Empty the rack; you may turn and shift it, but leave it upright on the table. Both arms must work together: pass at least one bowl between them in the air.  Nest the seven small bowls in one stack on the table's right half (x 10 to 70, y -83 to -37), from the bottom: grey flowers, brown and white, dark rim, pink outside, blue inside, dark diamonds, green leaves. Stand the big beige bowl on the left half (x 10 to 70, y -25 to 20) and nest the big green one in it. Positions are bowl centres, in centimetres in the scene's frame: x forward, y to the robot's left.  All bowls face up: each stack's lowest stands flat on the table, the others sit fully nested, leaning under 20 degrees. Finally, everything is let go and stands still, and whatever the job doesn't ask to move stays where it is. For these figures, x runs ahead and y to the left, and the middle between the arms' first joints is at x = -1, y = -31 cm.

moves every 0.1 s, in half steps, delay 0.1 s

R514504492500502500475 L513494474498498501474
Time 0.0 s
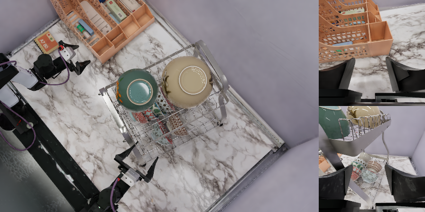C576 R487825285562482576578503437085 L416880403579517559559507420085

R525508483501504502475 L527488447496498500474
R535512477501504502481 L537482425495496499481
R524510486 L524478449496492498500
R526512497501494502500 L510482457495484499500
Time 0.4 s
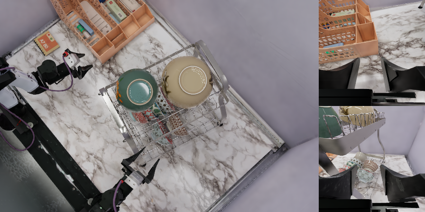C576 R492827282566484573574503433060 L422879392581518555555507417059

R533514504499490503500 L504486459492480502500
R545518502498488504500 L513480439492482502500
R538514501499490503500 L512478449495484499500
R534512515498482504500 L509476456496480500500
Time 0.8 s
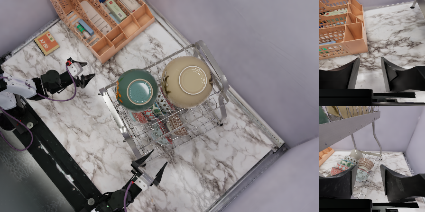C576 R500832280568490573573504432060 L425877381580521556556506417059

R536506526497476502500 L507474457497476502500
R549512532493474504500 L512464442497478502500
R543498526497480502500 L512462454496480498500
R541480534500478496500 L501470458497478499500
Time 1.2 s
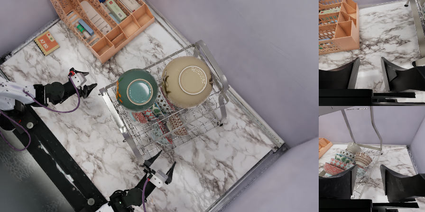C576 R508842282564502577577508436060 L428875370578524558558507419059

R541470539501476490500 L494478455497478499500
R558470545498476489500 L497476435499482498500
R552474537498480489500 L501470446498484497500
R549486541496482489500 L500468452499482494500
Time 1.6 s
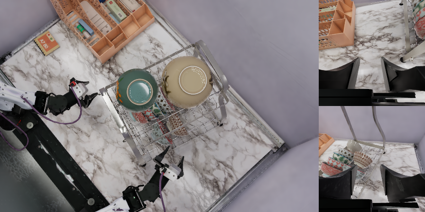C576 R515846287557508582581510443060 L429873358576526559560508420059

R548480544496482486500 L498468453500480493500
R562482552495480484500 L500470436500482493500
R550484543496482486500 L501476446500486493500
R550488543498484485500 L508478454503480494500
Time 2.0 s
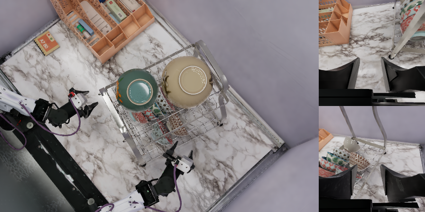C576 R524850293551512585585509448060 L430869347576524560561506421059

R550488547498484485500 L514478457504474491500
R565490557498484485500 L527472443506472490500
R552486546499486487500 L519474454504478491500
R547488549502486487500 L527476471506472490500
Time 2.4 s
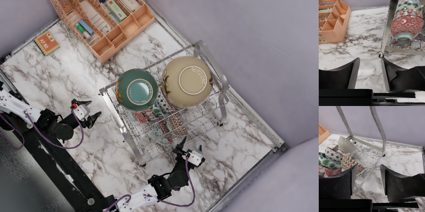C576 R533854298547515587587508452060 L434867336574521564565504424059

R546488552502486487500 L536480482509468488500
R561492562502486487500 L556478472510464485500
R548492551502488487500 L541484479509472488500
R549494548502488487500 L515484494509478492500
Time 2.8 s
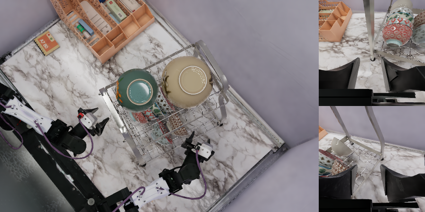C576 R541858304544516588589507455060 L443865329567516572573501432059

R551494549502488487500 L491486512509484495500
R563492556504488486500 L488486516510488497500
R547494549503490489500 L492488514508490498500
R534498543502492492500 L494490510508492498500
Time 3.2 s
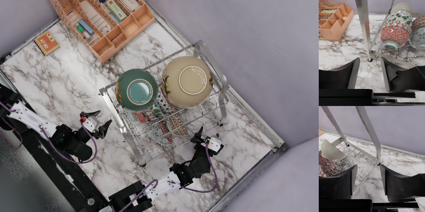C576 R549861309543515589590505456060 L444865327565514575576500435059

R528492537502492492500 L494490510506492499500
R531486537503492489500 L495490507506494499500
R528490532502494492500 L499494505
R522492529502494492500 L499496503
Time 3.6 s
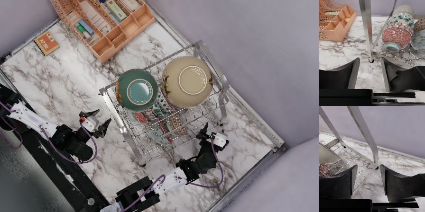C576 R555864314542515590590504457060 L443864328563512577578501437059

R515492526501494495500
R515488526501494495500
R516488523501494495500
R516488523501494495500
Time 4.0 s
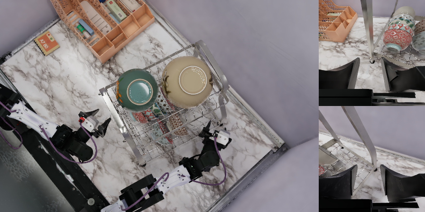C576 R558866316541515590591503458060 L443863329562511578578501438059

R513490522501494495500
R507490519501494495500
R503486517501494495500
R500484516501494495500
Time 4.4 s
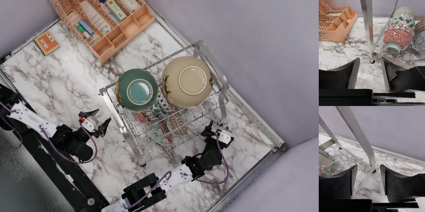C576 R560867317541515590591503458060 L443863329562511578578502438059

R500482516501494495500
R500480516501494495500
R500482516501494495500
R498484513501494495500
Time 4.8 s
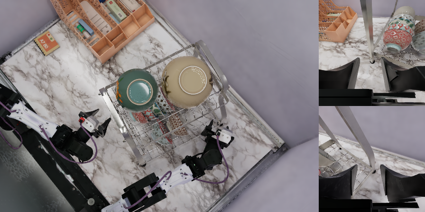C576 R560866318541514590591503458060 L443863329562511578578502438059

R496492509
hold
hold
hold
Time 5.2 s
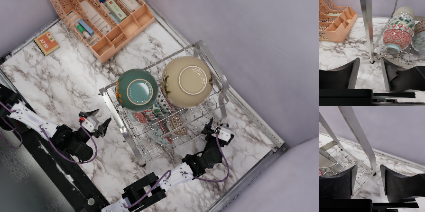C576 R560865319539513591592501460060 L443863329562511578578501438059

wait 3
R511498519 L515498514495500496500
R522498538 L529494527492500491500
R528500553 L539496542495500491500
R527508554 L533504553
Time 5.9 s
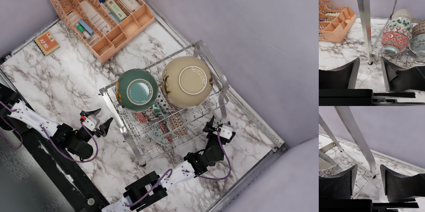C576 R562863323538512592592500462060 L446862330562511578578498438059

R519514533499506505500 L522506538
R520514523499508505500 L519508528502506503500
R520510518499508505500 L516512523503506505500
R523504519499508503500 L512516525502504508500
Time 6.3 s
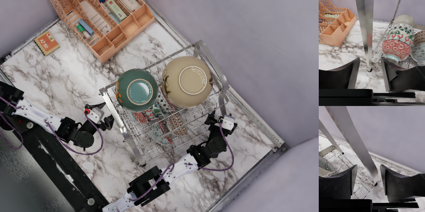C576 R564865330536512592593500464060 L450861336562510578579495439059

R516504516499506503500 L507520524502502508500
R509506508499506503500 L505520520502504508500
R509506499500506504500 L504518519501504506500
R509504495499506503500 L505518520501504506500
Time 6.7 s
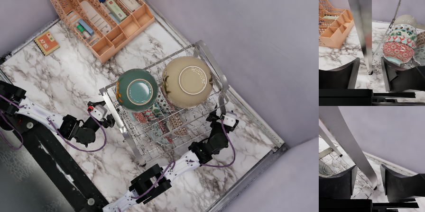C576 R565865333536512592593500463060 L452862338562510578579497438059

R509502495499506503500 L504520523502502508500
R509502495499506503500 L502522524502502508500
R509500495501506502492 L500522516502502508492
R507500496501504502492 L497518511501502506492
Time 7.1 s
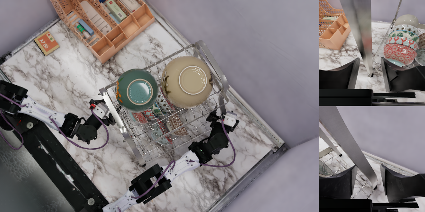C576 R566865333537513592593500463059 L453862341562511578579499438058

R505500497501504502484 L495516507500502504484
R503500498501502502484 L495514507500502504484
R502500499500502500484 L495514507500502504484
R500500500500500500484 L495514507500502504484
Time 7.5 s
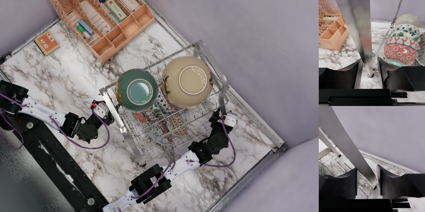C576 R566865332539513591592501461039 L454863341562511578578500438038

R500500500500500500484 L495514507502502503484
R500500500500500500484 L496510505501502502484
R498500501501500502484 L498504501500500500485
R498498501502500503492 L500498500499500498488
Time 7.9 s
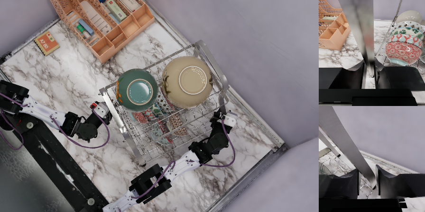C576 R566865332539513591592499461034 L453865342562512577578501437018

R500498500502500503492 L498498501500498500489
R498500501502500503492 L498500501500498500493
L498500501500498500493
L498500501500498500493
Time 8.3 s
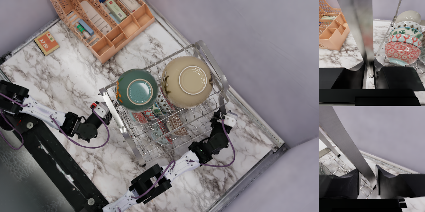C576 R566865332539513591592499461034 L453865342563512577577501437016

hold
hold
hold
hold
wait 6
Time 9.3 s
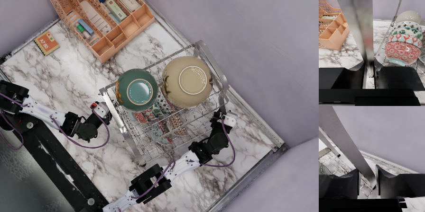C576 R566865332539513591592499461034 L453865342563512577578501437016

hold
R500498496501502502490 L499498505
R499498491501504502490 L500498507500502500490
R499496482501508502490 L501496513500504500490
